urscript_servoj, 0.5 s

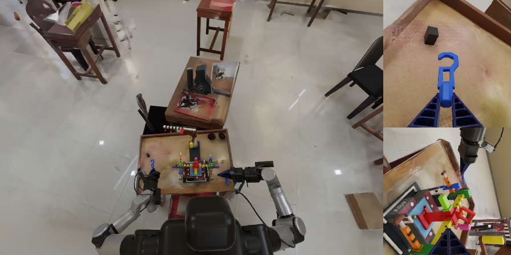R joints -12 -51 0 -103 -112 75 126, 337 -140 237, 6 91 -41, 37 36 86, 0. L joints -8 58 -39 -117 -17 53 -22, 437 300 95, 84 11 -52, 36 -84 41, 15. Camera 51 19 1338, 50 -1 -87, -4 -100 -2
servoj([-0.2106, -0.8880, 0.0076, -1.7980, -1.9632, 1.3047, 2.2074]) # right
rq_move(255) # right
servoj([-0.1478, 1.0199, -0.6855, -2.0373, -0.3045, 0.9164, -0.3907]) # left
rq_move(219) # left

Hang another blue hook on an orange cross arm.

servoj([-0.1619, -0.8971, -0.0960, -1.9429, -1.8578, 1.1754, 2.1281]) # right
servoj([-0.2631, 1.0272, -0.5608, -2.0886, 0.1302, 1.0816, -0.4330]) # left
rq_move(255) # left
